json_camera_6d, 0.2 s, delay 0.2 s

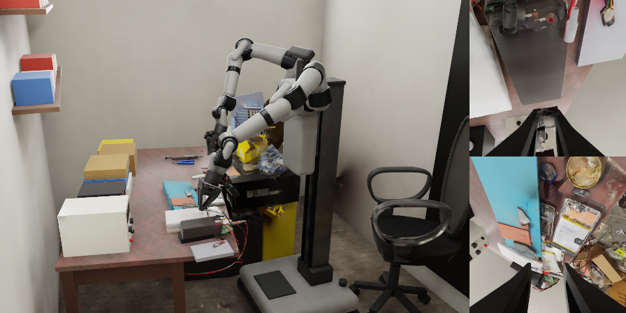R -99 -11 1946, -30 94 -19, 82 35 45, 29. L -117 179 1561, -36 93 3, 27 14 -95, 16. Camera 822, 0 -94 -34
{"right": {"position": [-0.099, -0.011, 1.946], "rotation": [-0.484, 0.017, 0.875, 0.821, 0.354, 0.447], "gripper": 0.029}, "left": {"position": [-0.117, 0.179, 1.561], "rotation": [0.891, 0.336, 0.305, 0.274, 0.137, -0.952], "gripper": 0.016}}

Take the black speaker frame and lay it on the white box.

{"right": {"position": [-0.099, -0.011, 1.946], "rotation": [-0.484, 0.017, 0.875, 0.821, 0.355, 0.447], "gripper": 0.030}, "left": {"position": [-0.032, 0.229, 1.479], "rotation": [0.693, 0.106, 0.713, 0.678, 0.239, -0.695], "gripper": 0.000}}
